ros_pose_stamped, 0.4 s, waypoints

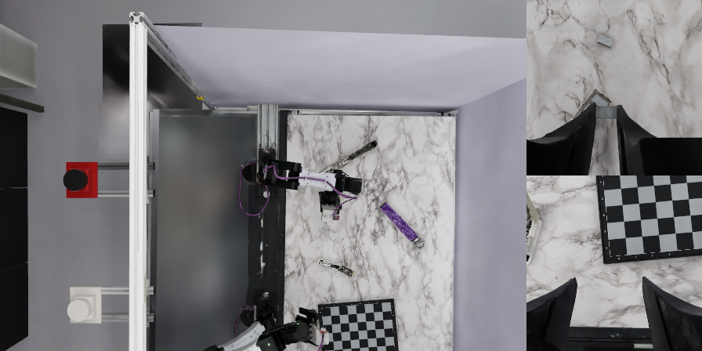R 195 -262 192, 79 1 -62, 2 -100 1, 67. L 245 157 75, -11 -79 -60, -99 9 5, 21. Camera 52 286 1995, -3 0 -100, 100 1 -3
right_pose: {position: {x: 0.1953, y: -0.2616, z: 0.1918}, orientation: {x: 0.900, y: 0.011, z: 0.436, w: 0.000}}
right_gripper: {position: 0.0675}
left_pose: {position: {x: 0.2445, y: 0.1567, z: 0.0746}, orientation: {x: 0.612, y: -0.653, z: 0.282, w: 0.346}}
left_gripper: {position: 0.0209}

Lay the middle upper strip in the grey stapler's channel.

right_pose: {position: {x: 0.1955, y: -0.2618, z: 0.1921}, orientation: {x: 0.900, y: 0.011, z: 0.437, w: 0.001}}
right_gripper: {position: 0.0680}
left_pose: {position: {x: 0.2532, y: 0.2733, z: 0.0985}, orientation: {x: 0.744, y: -0.479, z: 0.345, w: 0.314}}
left_gripper: {position: 0.0152}
